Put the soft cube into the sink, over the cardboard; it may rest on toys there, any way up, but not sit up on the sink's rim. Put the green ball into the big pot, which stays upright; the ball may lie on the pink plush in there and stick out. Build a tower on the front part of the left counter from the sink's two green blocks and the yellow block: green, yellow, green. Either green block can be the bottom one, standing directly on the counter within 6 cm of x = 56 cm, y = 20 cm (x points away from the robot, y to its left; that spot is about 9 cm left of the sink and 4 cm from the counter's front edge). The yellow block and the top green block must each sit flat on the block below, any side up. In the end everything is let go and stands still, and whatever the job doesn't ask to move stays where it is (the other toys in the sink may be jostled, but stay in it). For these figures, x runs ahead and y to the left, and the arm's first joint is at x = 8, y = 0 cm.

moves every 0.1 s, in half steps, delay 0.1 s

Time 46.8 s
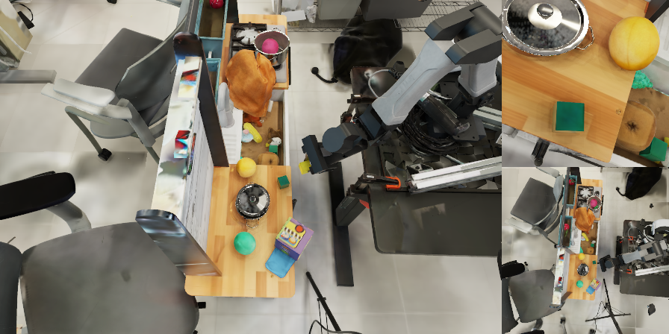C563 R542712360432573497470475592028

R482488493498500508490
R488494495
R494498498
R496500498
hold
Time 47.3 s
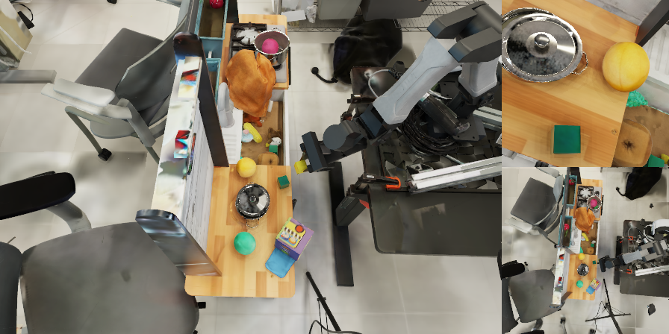C563 R540710360429570497471475593027

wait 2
R504504500
R504504500
R504504500
R504504502
R504504502
R502504502
R480506497490500495490
R458510492482498493490
R443520485475498489490
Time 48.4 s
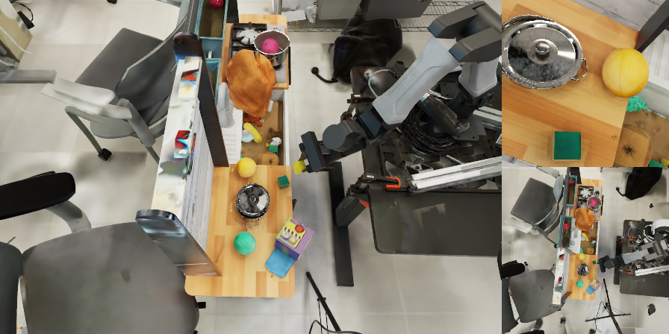C563 R535707357427568494471477593027

R449544489471498482490
R484572499479498477490
R516590503487498475490
R534592502493496476490
R530582504495498482490
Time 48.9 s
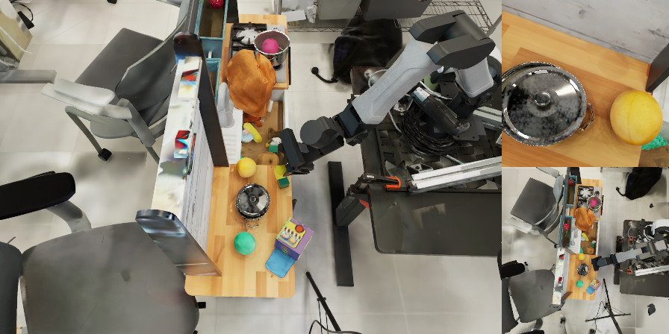C563 R526713355429569486470488595027

R520556503495500488490
R510534503494500492490
R504520502494500496490
R504520502494500496490
R504520502494500496490
R504520502494500496490
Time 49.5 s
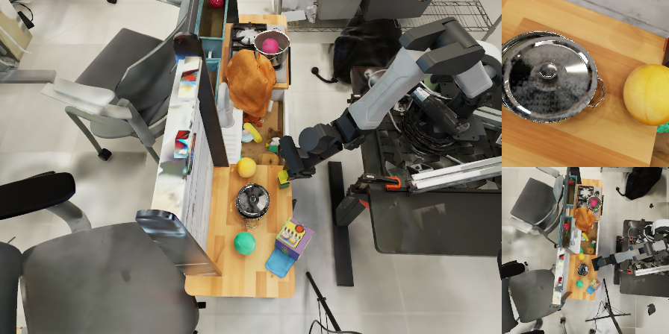C563 R528718355432572486469489594027

R504518504494502496490
R502512506
R500506504
hold
hold
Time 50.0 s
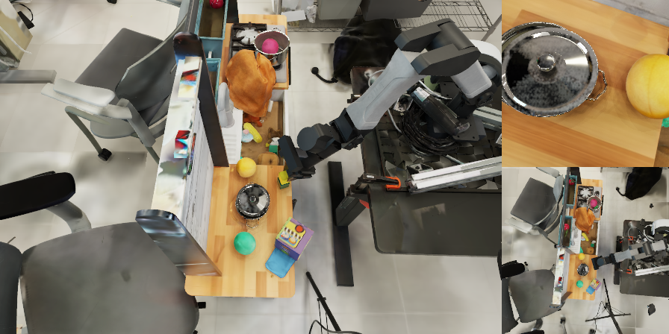C563 R529720356433573484469492595027

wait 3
R502504500
R500508500
R500512500
R500514500
R500512500
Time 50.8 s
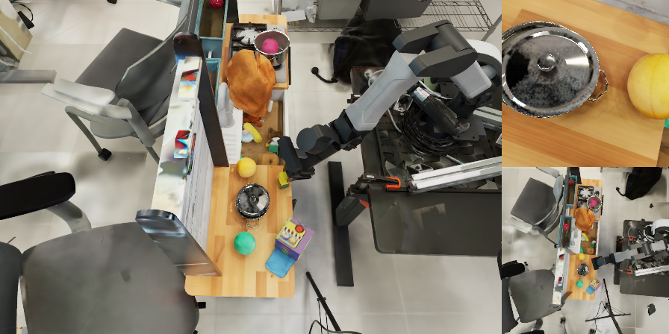C563 R529721356433573484469492595027

R500510498
R502510500
R506510500
R508510500
R510510503
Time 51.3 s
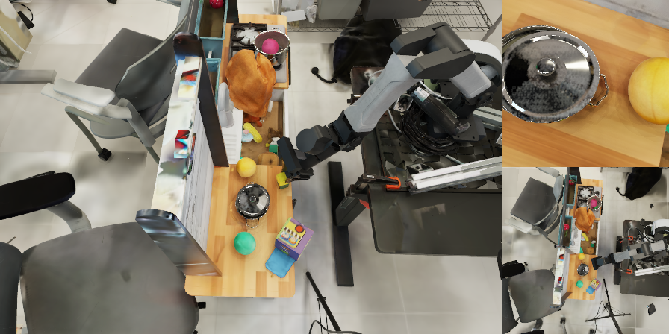C563 R528721355432571484469492595027

R510510503
R510510503
R510510503
R508510502
R510510503
R510510503
R510510503
R510510503
R510510503
R510508503502500496519
R508508504502500496519
R508508504502500496516
R502496502
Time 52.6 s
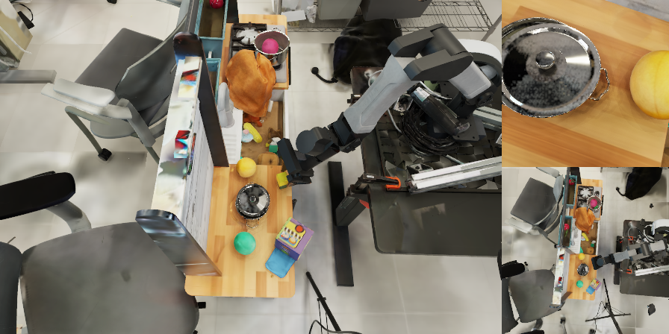C563 R529725356434573485469492595047

R494484498
R494482498
R492482498
R492484498
R494484498
R469422490495500518500
R445362483490500529500
R441352483490500533500
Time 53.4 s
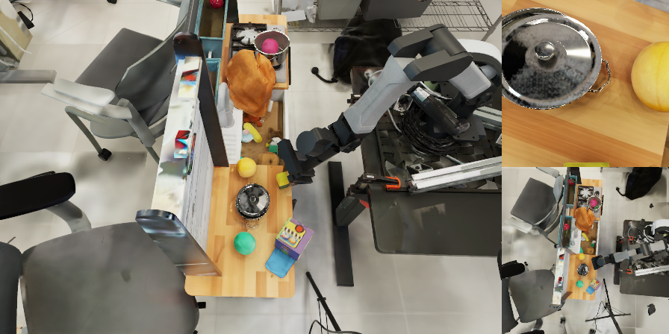C563 R528720355432572484469492595046

R445370483490500531500
R465414488493500522500
R476444493495500514500
R485460525494506500500
R489460555493514490500
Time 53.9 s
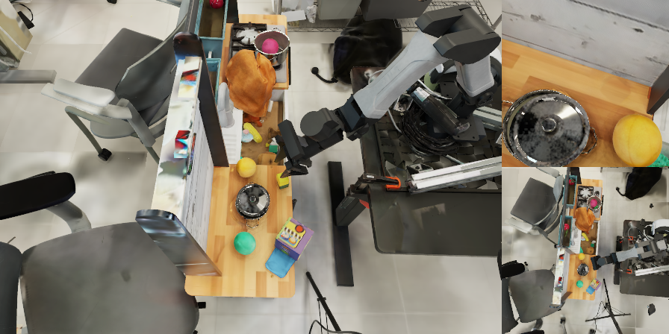C563 R521703353424562481471492595046

R500486596494524470500
R511510625493532453500
R524538632491534443500
R545562627492532437500
R558596606490528439500
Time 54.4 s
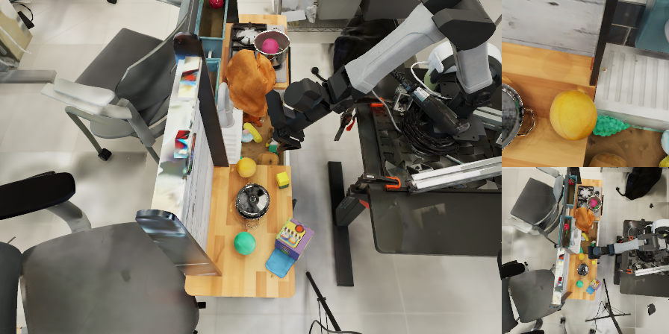C563 R520700377435576494490499599046

R571630588490524439500
R578644565489520447500
R569638550490516457500
R546604533492512471500
R523576521493510484500
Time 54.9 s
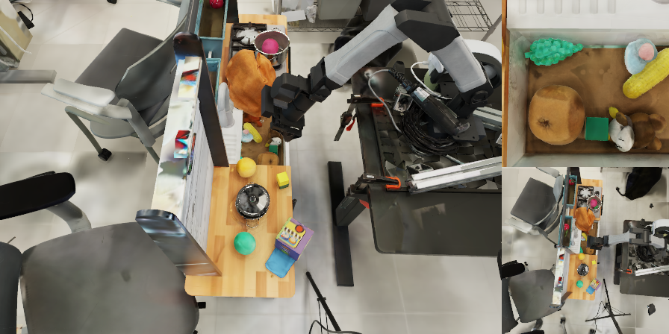C563 R533720392460592499504503600046

R501542510494506494500
R490524503494504500500
R486516501494502502500
R488516501
R492518502
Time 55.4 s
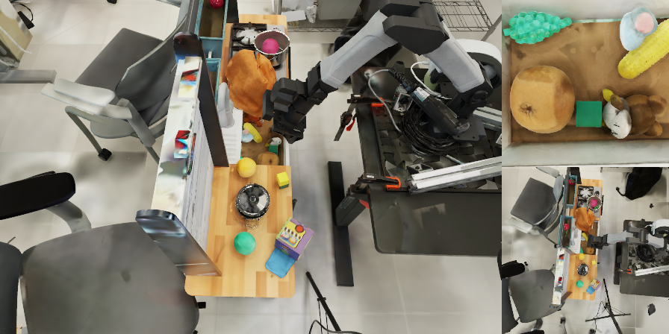C563 R535725393464593499506504600046

R492518502
R496516502
R498512500
R496504500
R492500500
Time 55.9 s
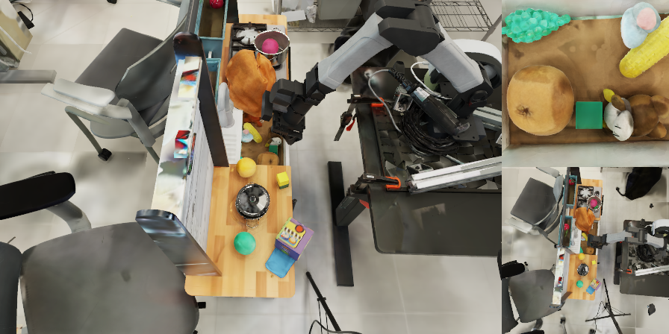C563 R535727394465594497507506600046

R492498500
R494498500
hold
hold
R486528501502500500493
R476556503500500496493
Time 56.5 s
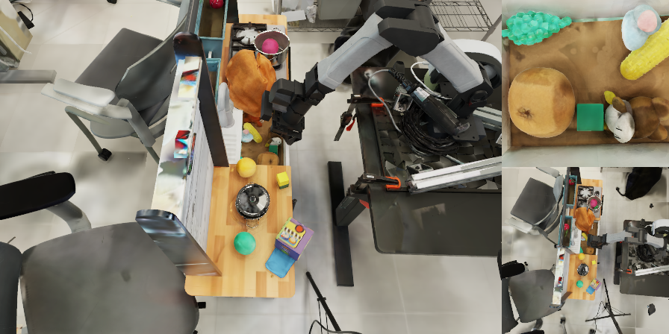C563 R534728394465594497507506600041

R464578506500500494495
R466584506500500492500
R480570505500500492500
R492558504501500490500
R506542502501500488500
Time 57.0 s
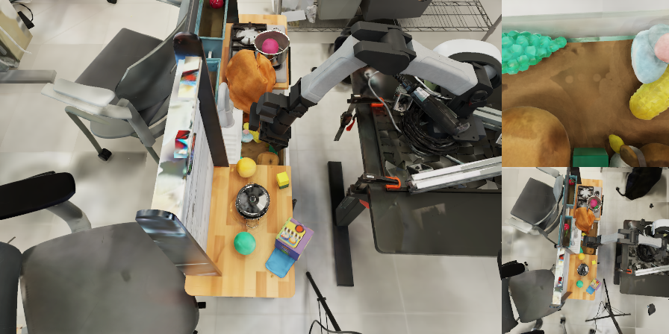C563 R525743394465593497507506600034

R512532503501500488500
R518524503501500490500
R520522501501500490500
R516522503500500492500
R512524503500500492500
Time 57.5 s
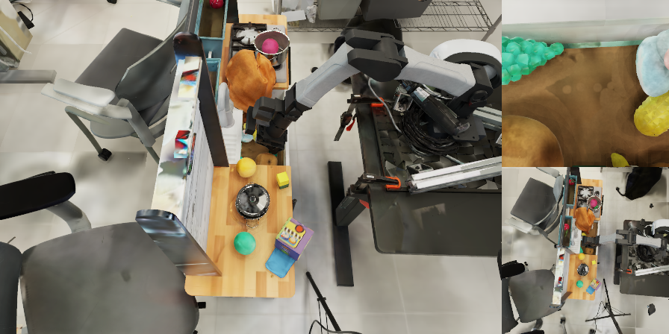C563 R523746394465594497507506600034

R516524503500500492500
R524524501501500490500
R530522502501500490500
R530522502501500490500
R530522502501500490500
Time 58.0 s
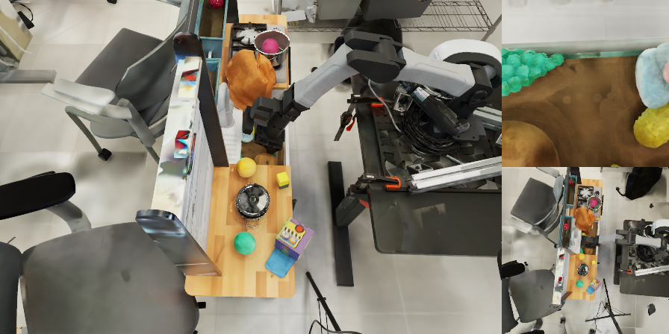C563 R521746394464593497507506600034

R530522500501500490500
R530522500501500490500
R530522502501500490500
R528522500501500490500
R528520500501500490500
R528520500501500490500
R528520502501500490500
R528520500501500490500
R528520500501500490500
R528520500501500490500
R528520500501500490500
R528520502501500490500
R528520502501500490500
R486466503502500506500
R444410505503500520500
R446406505503500520500
R450404505503500518500
R478408505501500510500
R502410506502502502500
R512412505500502498500
R508416506500502498500
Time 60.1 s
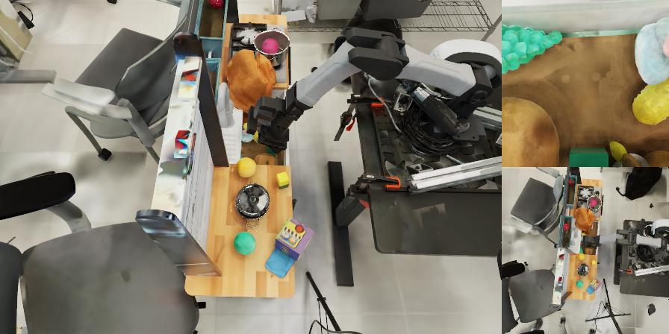C563 R527745394469595497507506600034

R496422506
R492430506
R490434503
R488436503
R488436503
R488436503
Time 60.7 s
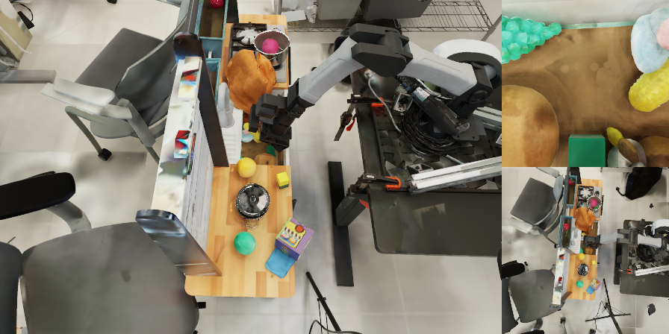C563 R528743394469595497508506600034

R486438503
R484450503
R478464503502500508500
R472478502503500510500
R472488502501500512500
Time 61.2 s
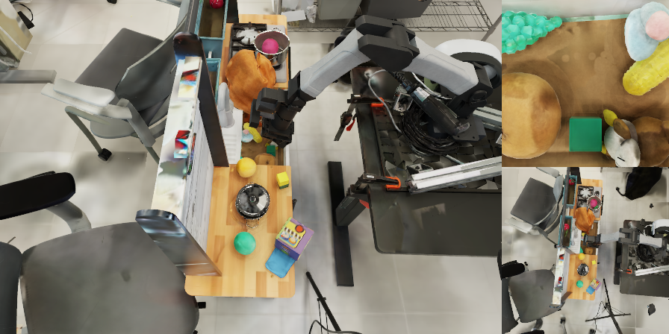C563 R529736395473596497509506599034

R476492501501500510500
R476492501501498510500
R476492501501498510500
R478494501501498510500
R480494501502498508500
R488496499
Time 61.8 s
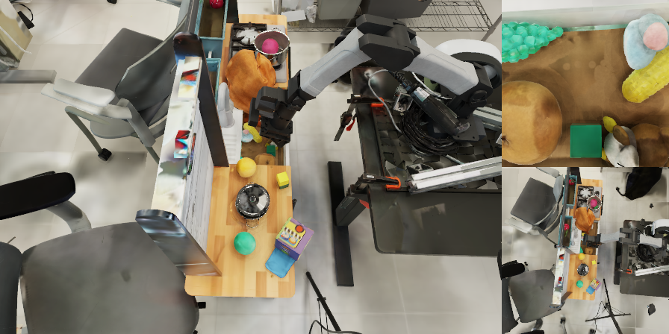C563 R527735395469595497508506599034

R494498500
hold
hold
hold
R496520496498500500507
R490538495498498500507
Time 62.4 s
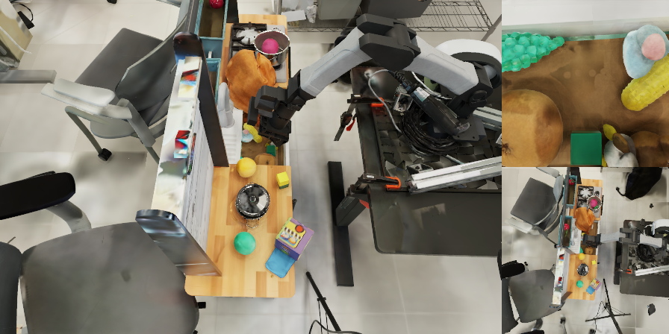C563 R526735395468595497508506599037

R484550495
R482566493496498502500
R498582494
R514592495496498494500
R518586493496498492500
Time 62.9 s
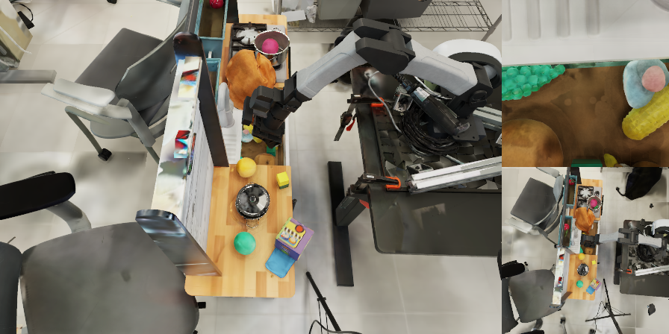C563 R520739395463593497508506599041

R514576493496498494500
R508564492496498496500
R506558494
R506552494
R506550492
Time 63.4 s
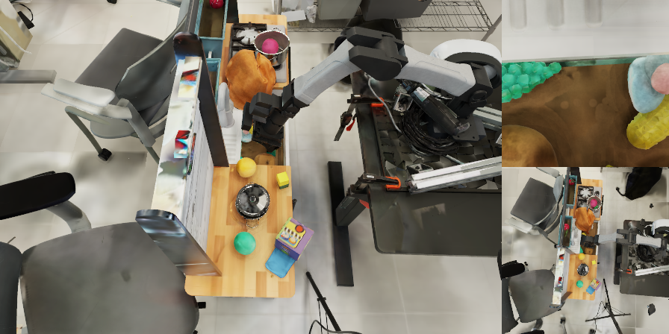C563 R519744395463593497508506599041

R512548493496498494500
R521548491496498492500
R529550492497498490500
R529550492497498490500
R528550494497498490500
R529550492497498490500
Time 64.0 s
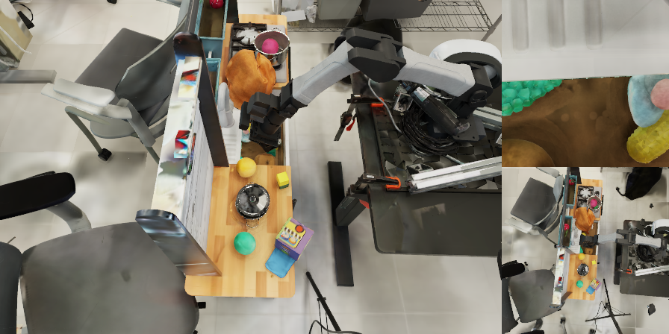C563 R517744395461592497508506599041

R526546494496498492500
R520532493496498494500
R506512496
R496498496
R494494498
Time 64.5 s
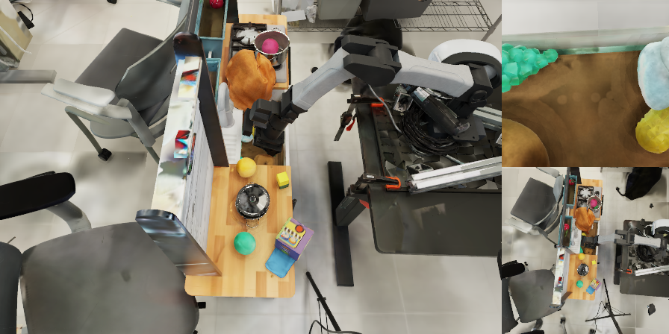C563 R521750395466594496508507599041

R494494500
R494496502
R494496502
R496496500
hold
